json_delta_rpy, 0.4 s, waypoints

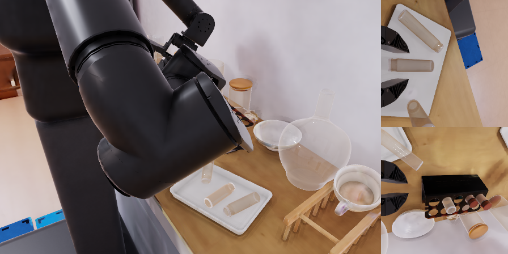R 333 -146 135, 56 37 -74, 82 -11 56, 16. L 298 284 70, -53 20 -82, 36 93 0, 45. Camera -85 -708 580, 42 74 -53, 87 -49 0

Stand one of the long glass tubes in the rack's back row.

{"right": {"position": {"x": -42.6, "y": -18.7, "z": -37.2}, "rotation": {"roll": 17.4, "pitch": 12.4, "yaw": -10.1}, "grip": 0.41}, "left": {"position": {"x": 0.0, "y": -0.1, "z": 0.1}, "grip": 0.47}}
